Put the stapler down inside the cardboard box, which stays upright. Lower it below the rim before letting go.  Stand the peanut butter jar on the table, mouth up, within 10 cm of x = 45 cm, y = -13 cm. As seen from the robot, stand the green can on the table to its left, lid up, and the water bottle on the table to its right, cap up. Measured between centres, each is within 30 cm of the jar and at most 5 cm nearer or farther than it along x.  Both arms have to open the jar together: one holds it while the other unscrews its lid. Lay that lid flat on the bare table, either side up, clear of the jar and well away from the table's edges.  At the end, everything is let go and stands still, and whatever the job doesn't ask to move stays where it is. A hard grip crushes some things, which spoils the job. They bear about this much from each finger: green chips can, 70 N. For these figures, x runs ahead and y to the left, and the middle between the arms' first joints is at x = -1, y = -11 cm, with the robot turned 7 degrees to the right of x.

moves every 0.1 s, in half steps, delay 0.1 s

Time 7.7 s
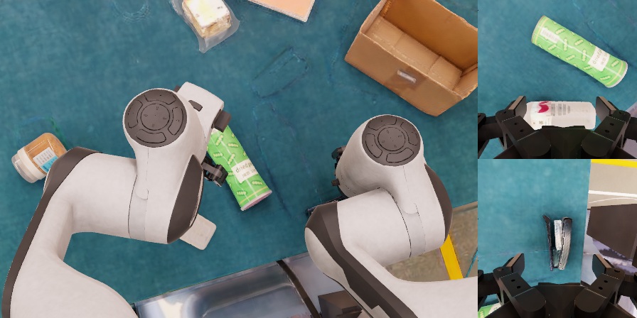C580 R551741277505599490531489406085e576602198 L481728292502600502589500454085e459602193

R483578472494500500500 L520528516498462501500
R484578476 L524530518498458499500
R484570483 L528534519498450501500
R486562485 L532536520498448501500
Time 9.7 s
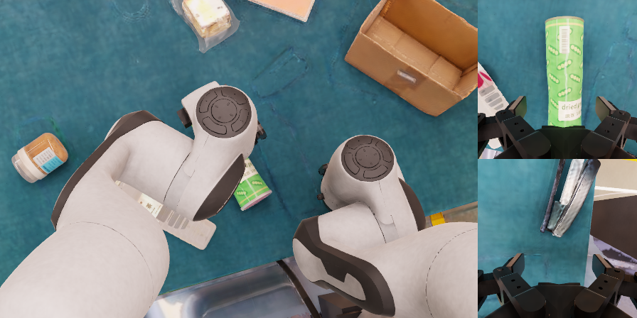C580 R548757273505599487531487406085e569601219 L497744297499600501586500552085e456607217

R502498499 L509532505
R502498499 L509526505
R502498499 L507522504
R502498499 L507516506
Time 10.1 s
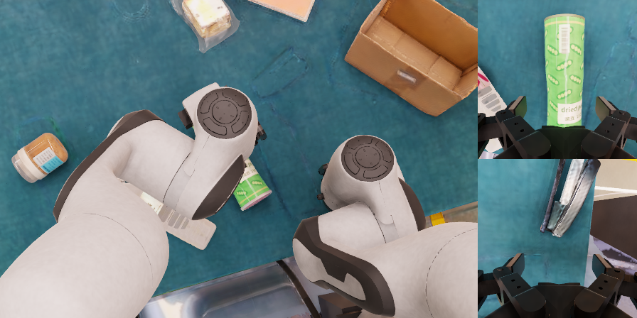C580 R548757273505599487531487406085e569601219 L497747297499600501586500552085e456608219

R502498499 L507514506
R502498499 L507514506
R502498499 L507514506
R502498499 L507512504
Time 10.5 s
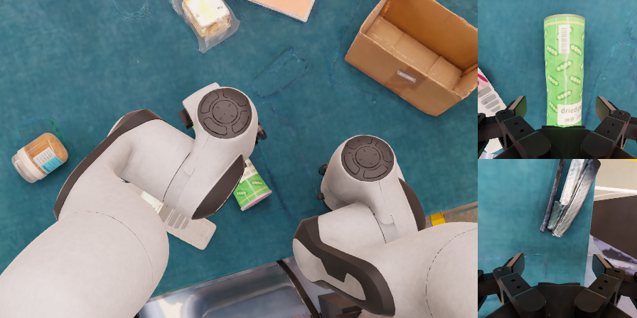C580 R548757273505599487531487406085e569601219 L497747298499600501585500552085e456608219

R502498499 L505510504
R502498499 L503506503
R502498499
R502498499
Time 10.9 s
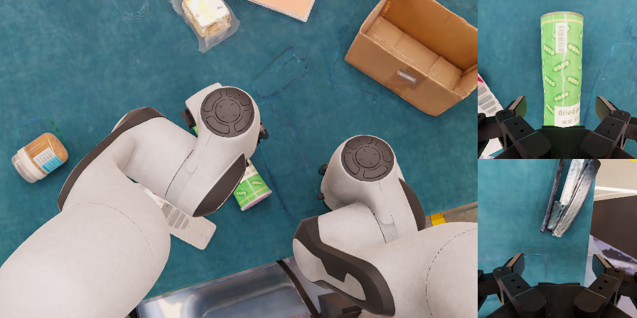C580 R548757273505599487531487406085e569601219 L498749298499600501585500552085e456609222

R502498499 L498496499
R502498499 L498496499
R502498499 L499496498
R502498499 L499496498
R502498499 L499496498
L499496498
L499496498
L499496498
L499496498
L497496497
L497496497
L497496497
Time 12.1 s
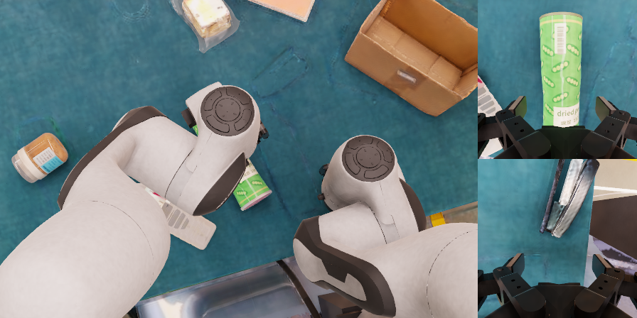C580 R548757273505599487531487406085e569601219 L498749298500600501585500552085e456609222

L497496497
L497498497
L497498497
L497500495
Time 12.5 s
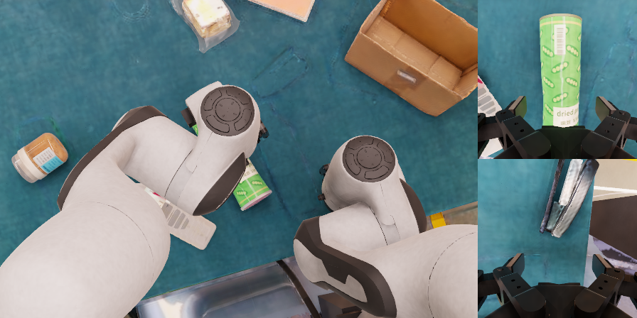C580 R548757273505599488531487406085e569601218 L498748299500600501585500552085e456609222

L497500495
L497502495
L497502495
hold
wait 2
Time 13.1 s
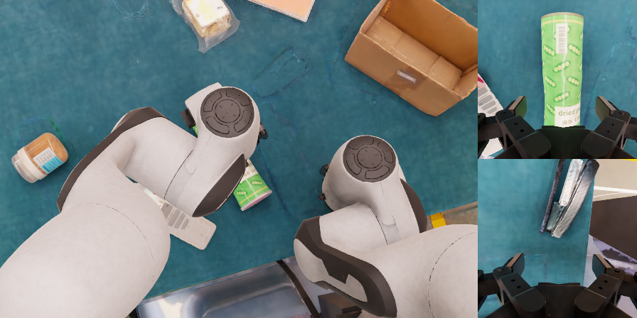C580 R548757273505599488531487406085e570601218 L498749298499600501585500552085e456609221

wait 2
R508500500498504499500 L502504501
R515500500496508499500 L502508501
R534500504496518499500 L504520501500498500500
R548498508496526499500 L505530504
R561498512498534499500 L507542504
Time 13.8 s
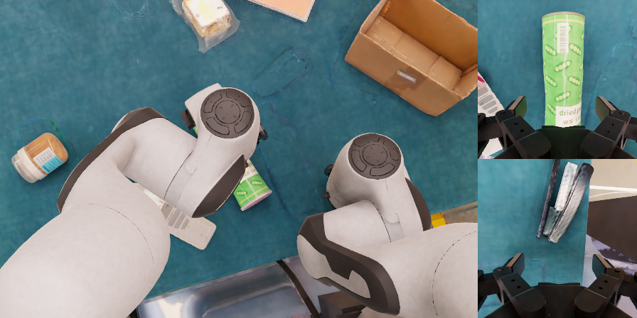C580 R552757273504599485526485405085e570601219 L497749298498600501585501553085e456609222

R567498512498538499500 L508552507
R566500509500540500500 L510562507
R563500506501538498500 L512566508
R547510504502530499500 L512566508
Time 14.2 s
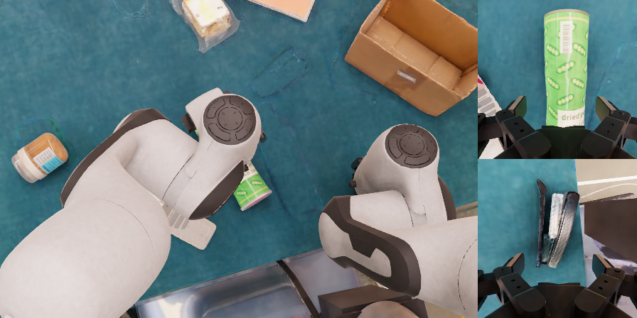C580 R561757275501599484510484402085e572601219 L497752297497600502585501553085e456610224

R532518503503522497500 L512562508
R516528503505514497500 L514554510
R505536504505508497500 L512544514
R499538504503506497500 L512536516
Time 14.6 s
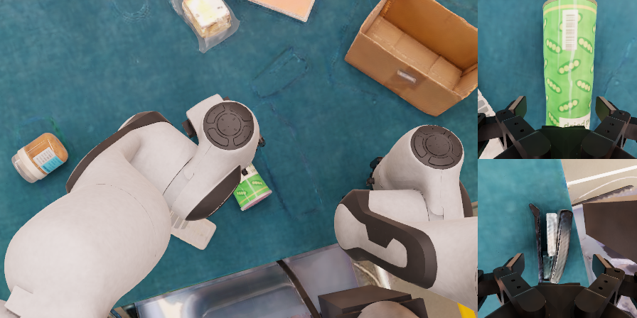C580 R567758275499599485501485401085e573601220 L497758296498600501585501553085e456612228

R499542504501504496500 L512532516
R496542505 L511530518
R496542507 L513532519
R496540507501504498500 L513532519
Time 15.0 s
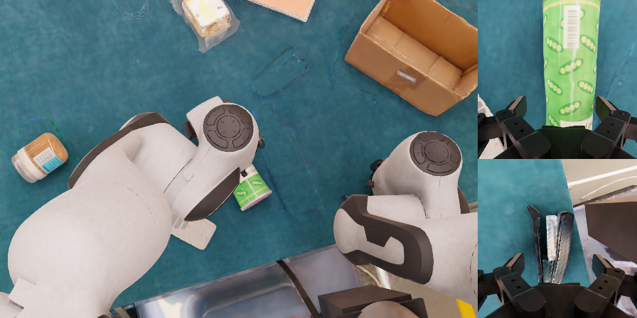C580 R567761274499599486500486401085e573602223 L497760296498600501585501553085e456613229

R493538508 L514532517
R493536508 L512532516
R491530508 L511530518
R491526510 L511528518
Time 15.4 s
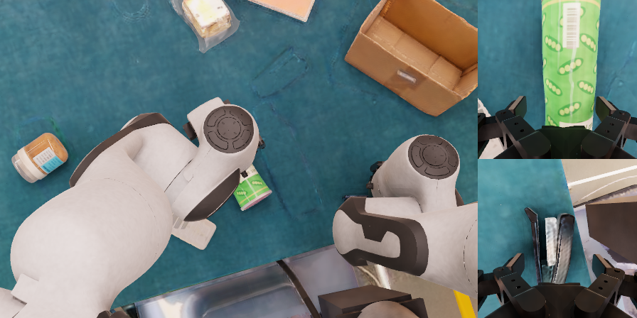C580 R568763274499599486499486401085e572602227 L497761296498600502585501553085e456613230

R491522510 L511526518
R490520512 L511526518
R490520512 L511526518
R490520512 L510524516
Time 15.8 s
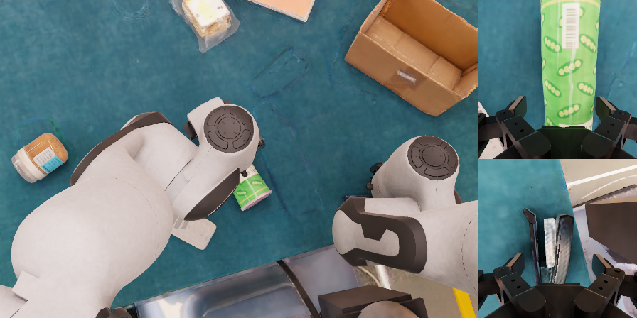C580 R568764274499599486499486401085e572603229 L497762297498600502585501553085e457614231

R491520510501500498460 L509520511499498498460
R493518504499500498460 L507514504499498498460
R496514499498500499460 L504504501500500500460
R499508498498502499460 L501496498500500500460
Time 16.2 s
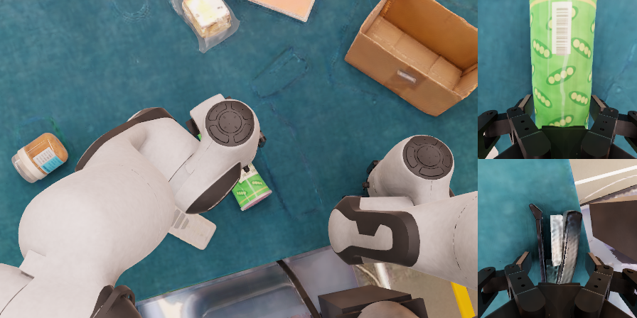C580 R566766275500599488500488401061e571603232 L498765299499600501585500553064e457617235

R501502498498502499460 L497494495500500500460
R502494492498502499460e503496489 L497494495499500502460
R503494490498502499460 L497494495499500502460
R503494490498502499460 L497494495499500502460
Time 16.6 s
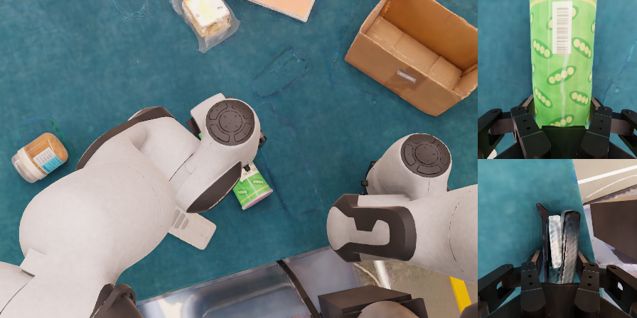C580 R566766276500599488499488401040e571604234 L499765299500600501585500553058e457617235

R503494490498502499460 L497494495
R503494490 L495494494
R503494490 L495494494
R503494490 L495494494
R503494490 L495494494
R503494490 L495494494
R503494490 L495494494
R503494490 L495494494
R503494490 L495494494
R503494490 L495494494
R503494490 L495494494
R503494490 L495494494
R503494490 L495494494
R499486496 L495484494
R498478499 L495476494
R497454503496500499490 L495454494
R498432508494500500490 L493430494
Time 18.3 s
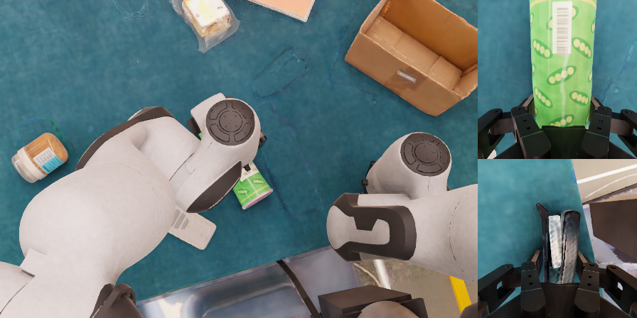C580 R566766276500599486498486401040e571604233 L499765299500600501585500553058e457616235

R502408521498492499490 L473408486492496498490
R509392534502486501490 L450392479487494494490
R518392545506480500490 L419392469482492490490
R527400548507476498490 L398402463479490487490
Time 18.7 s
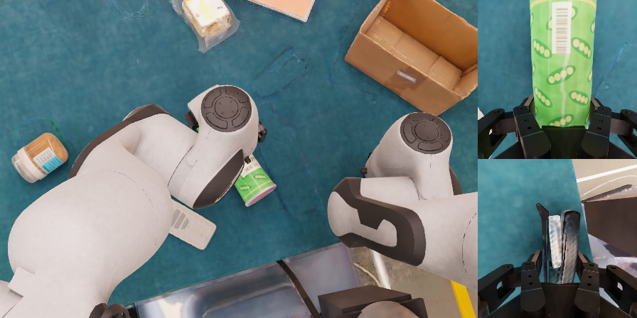C580 R564759279499598482501482402040e572602225 L498757300503600497582499557058e455614230

R534412548507470498490 L391416453477488485490
R538422549509468498490 L393428445476488482490
R539426549509468498490 L401434441476488482490
R541426550511468499490 L410434439475488480490
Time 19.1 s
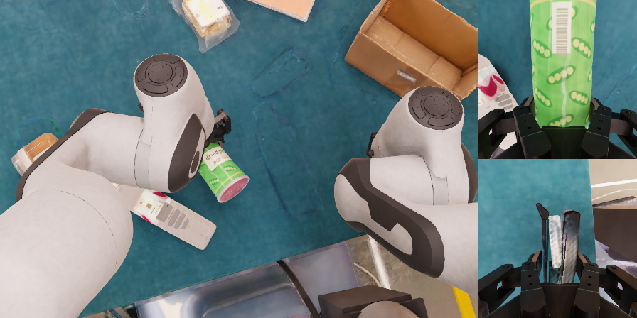C580 R565748287501599485513485402040e574601217 L484747298512598486577500563058e451609222

R537438536509476498490 L438446448484492485490
R535436536511476499490 L439442452484492483490
R537434538511474499490 L440440455483490480490
R537428543513470500490 L430432454480488475490
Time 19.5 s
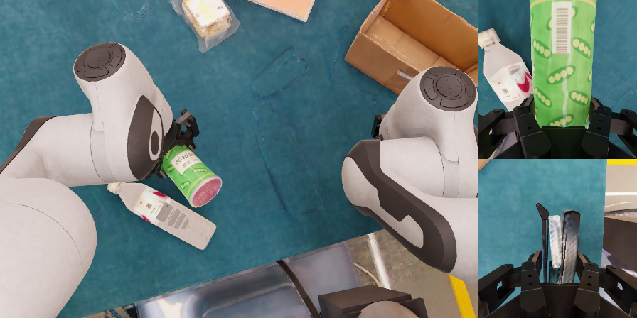C580 R567743294501599488524488404040e575601215 L472742294520595477573502569058e449607217

R536436532511476497490 L446440465485492479490
R535434536511476499490 L443438468486492477490
R535432538511474499490 L448434465487490475490
R537426544513470500490 L443430462484488470490
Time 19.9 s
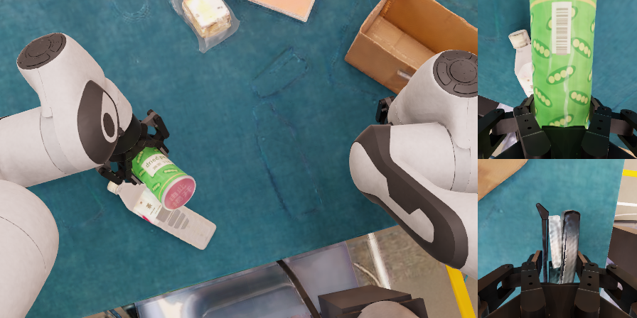C580 R569737301500600493535493406040e575601213 L461737291528591469568504573058e446606215

R532434533511476499490 L457438468489490474490
R531432535509474498490 L455436470490490472490
R531428536509472498490 L455434470488488469490
R531424543507470498490 L451432469487486467490
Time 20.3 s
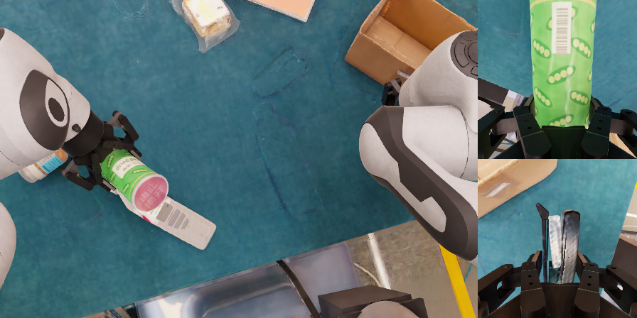C580 R571731308499600497545498411040e576601213 L451732287538585464563504578058e443606215

R532420553507464498490 L445440467483482459490
R534420560505460497490 L443450468481480452490
R537436559503456497490 L455474470481478446490
R538456555501454496490 L466492473479476444490
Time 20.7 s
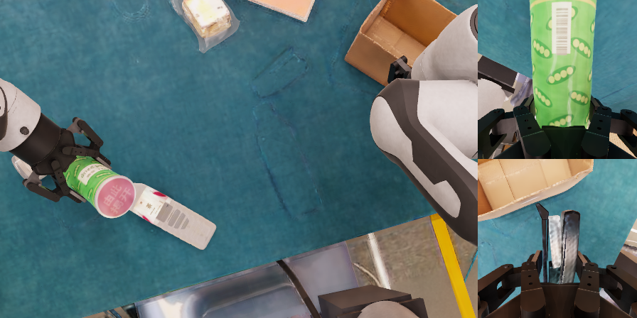C580 R574723316499600500559501419040e577601213 L439726281552575460555506583058e437607215

R539476551499454496490 L477506479482476440490
R538490549497454495490 L485508481483476438490
R538494547497454495490 L484504485485476439490
R538494549497454497490 L481500486487474438490
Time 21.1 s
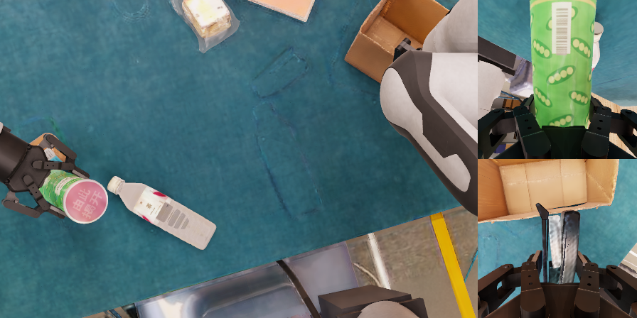C580 R577720323499600501575501434040e577601218 L432730276572556459545507589058e426614222

R538490549499456498490 L476494489491472439490
R535486550499456498490 L474492490494472438490
R533484550500456500490 L471490491496470438490
R531484549500456500490 L470488495498470437490
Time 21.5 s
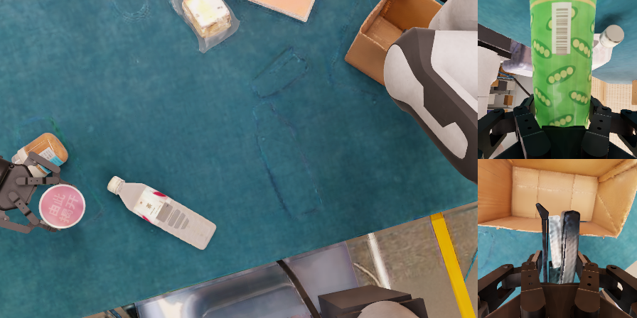C580 R580721330501600500588500452040e576602226 L426735270587533465535508593058e413624229

R531484549499456502490 L473488500501472442490
R531484549499456502490 L475488505505474447490
R531484549498458501490 L486490512508480459490
R533484550498458501490 L494490519511484470490
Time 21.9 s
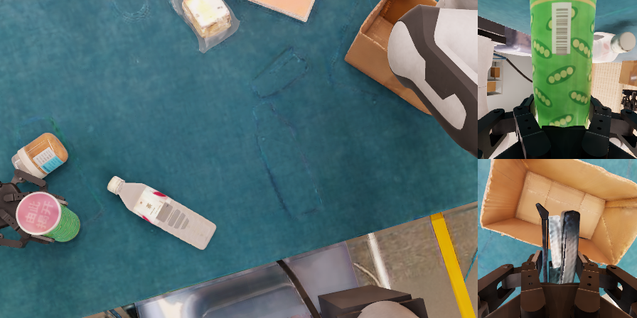C580 R583722337501600501596499473040e575603232 L421740266596511474525508596058e401635231

R532482547499458502490 L501486525515488479490
R532482545499462502490 L505486526515492486490
R529480536499470502490 L506488527516492488490
R529480530499474502490 L507494525516492490490
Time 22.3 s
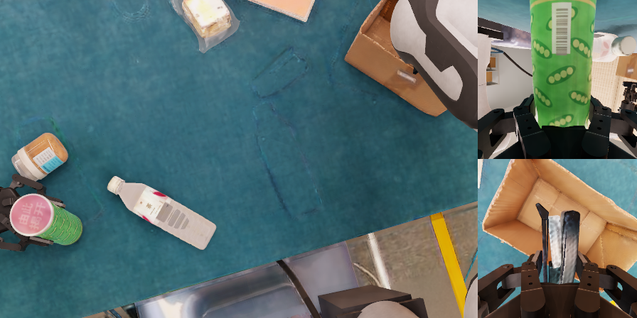C580 R585723344501600500600499493040e574605239 L420742265597504476523508597058e397641232

R529478523499478502490 L509498526517492491490
R528476519499480502490 L509502526517492493490
R530476519499482502490 L509506526517492493490
R529474515501486502490 L509508526517492493490
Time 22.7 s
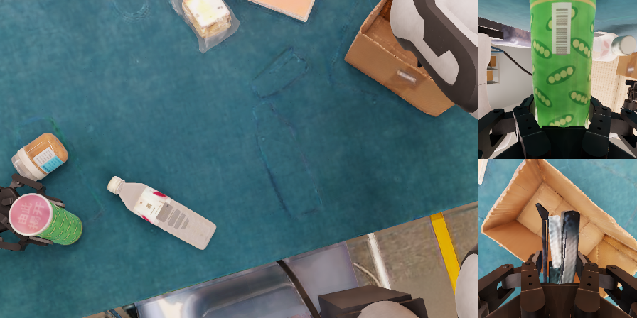C580 R586724348501600500600499505040e573607243 L420742266597503476524508597058e397641232

R529474515501486502490 L509510526517492493490
R529474513501486502490 L509514526517490493490
R528474511501490502490 L511514524516490494490
R525474506499494504490 L511514524516490494490
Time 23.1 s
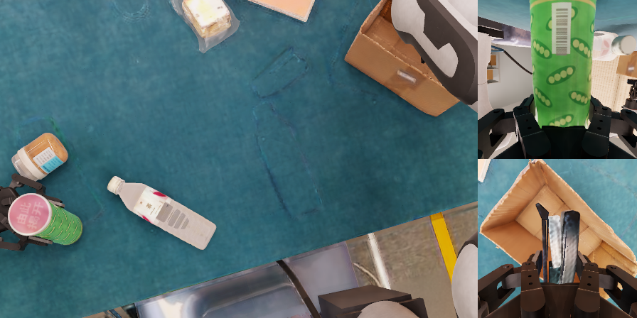C580 R587724350501600500599499511040e573607244 L420742266597502476524508597058e396642232

R524474503 L511514524516490494490
R523474501 L511514524516490494490
R523474501 L511514524516490494490
R523472501 L511514524516490494490
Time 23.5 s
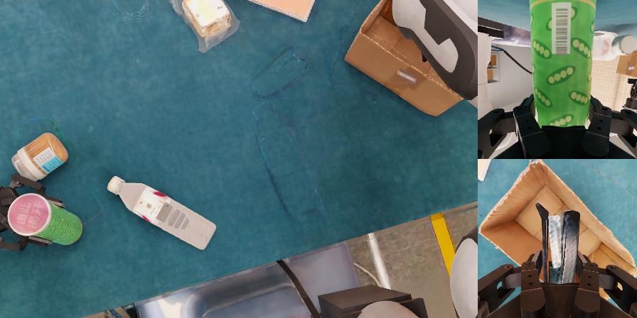C580 R587724350501600499599499513040e573608245 L420742266597502476524508597058e396642233

R521474500 L511514524516490496490
R513480498 L511514524516490496490
R504486495 L511514524516490496490
R496492493 L511514524516490496490
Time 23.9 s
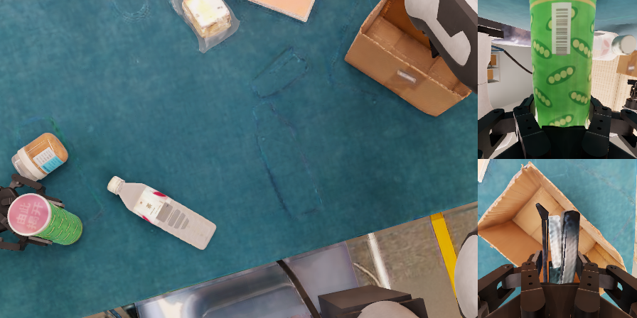C580 R590721351500600499599500513040e574608245 L420742266597502476524507597058e396642233

R492494491 L511514524516490496490
R492496491 L511514524516490496490
R492498491 L511514524516490496490
R494500492 L511514524516490496490
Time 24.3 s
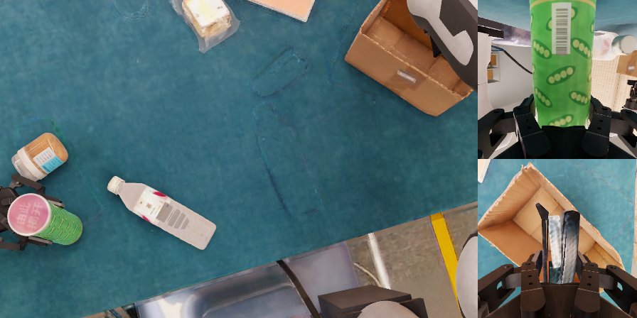C580 R590721351500600499599500513040e574607244 L420742266597501476524507597058e396642233

R496502493 L511514524516490496490
R497502495 L511514524516490496490
L511514524516490496490
L511514524516490496490
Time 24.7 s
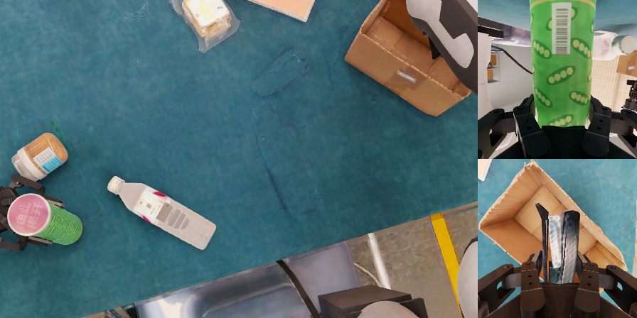C580 R590720350500600499599501513040e574607244 L420742266597501476524507597058e396642233

L511514524516490496490
L511514524516490496490
L511514524516490496490
L511514524516490496490
L511514524516490496490
L513514525516490496490
L513514525516490496490
L513514525516490496490
L513514525516492496490
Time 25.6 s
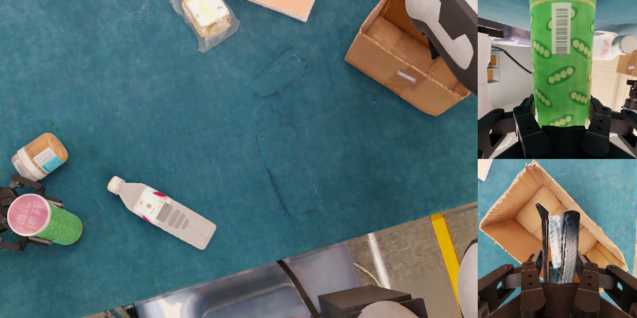C580 R590720350500600499599501514040e574607243 L420742265597501476524507597058e396642233

L513514525516492496490
L513514527516492496490
L513514527516492496490
L513514527516492496490
R500514500 L505508506516492496490
R498526499 L496504484516492496490
R498556501 L496504484516492496490
R498582501 L498504487513492498490
R498586506 L501502490511492499490
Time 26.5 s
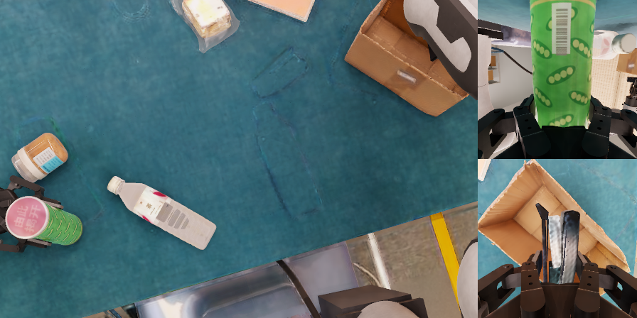C580 R590723350500600500599500513040e574607244 L419742265597501477523505597058e396642232

R500598508 L502502492511492499490
R499604510 L504502493511494499490
R498606512 L504502493511494499490
R499610510 L504502493511494499490
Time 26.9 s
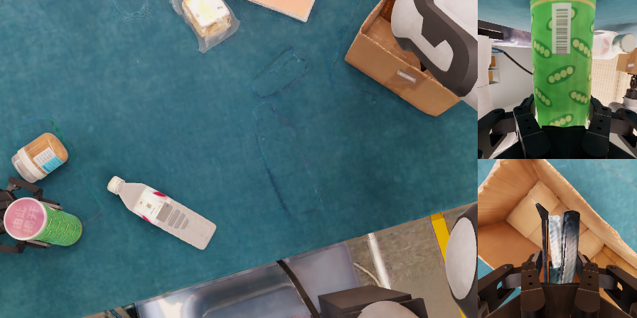C580 R589735349500600500599500511040e572610250 L419742264597501477523504597058e396642232

R500604508 L504502493511494499490
R502594509 L504502493511494499490
R503576509 L504502493511494499490
R505562510 L504502493509494498490
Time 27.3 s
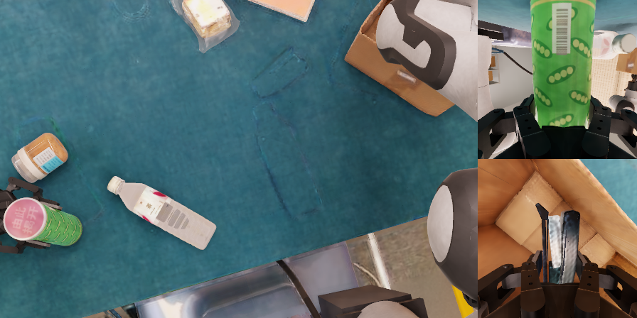C580 R589748349501600500599499511040e571614257 L419742264597501477523504597058e396642232

R505552510 L504502493509494498490
R503546511 L506502493509494498490
R503542511 L506502493509494498490
R500540513 L506502493509494498490
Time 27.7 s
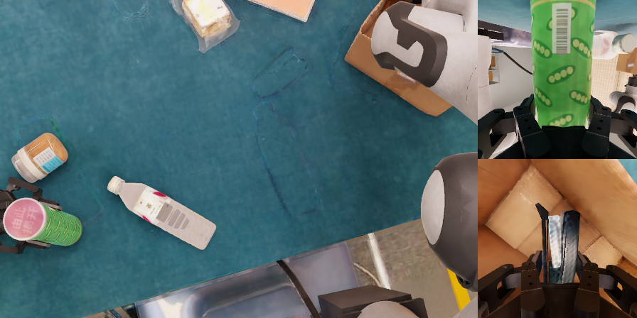C580 R589754349501600500599499511040e571617261 L418742264597501477523504597058e396642232

R500538513 L506502493509494498490
R502538513 L506502493509494498490
R502536513 L506502493509494498490
R502534513 L506502495509494498490
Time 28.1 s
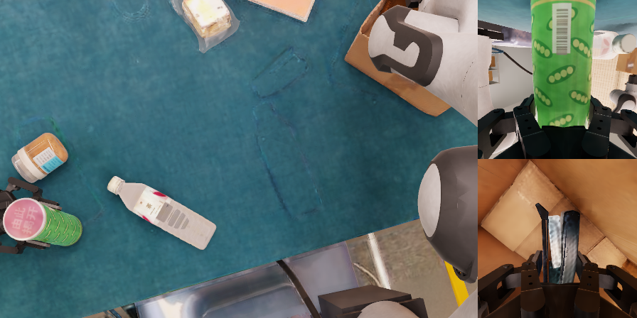C580 R589758349501600500599499511040e571618263 L418742264597501477523504597058e396642232

R502528513501496502519 L506502495509494498527
R502524515501496502519 L506502495509494498527
R502520513499496502519 L506502495511494499527
R501518511499496504513 L507498496509494497521
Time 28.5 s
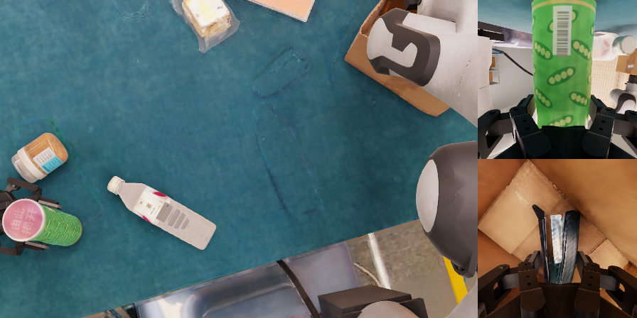C580 R589759349502600501599498511052e571619264 L418743264597502477522505597070e396643232

R501518511499496504500 L509484498510496495509
R501518511499496504500 L508478502510496495500
R501518511 L504476507507496498500
R503516509 L503476509505498497500
